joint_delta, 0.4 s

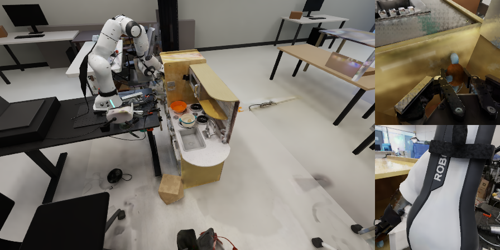R joints 25 39 10 -134 11 211 24, 519 344 215, 50 34 -80, -4 93 37, 36. Camera 339 -1246 999, 17 72 -67, 97 -23 0

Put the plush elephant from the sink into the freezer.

R513498488507501486505464
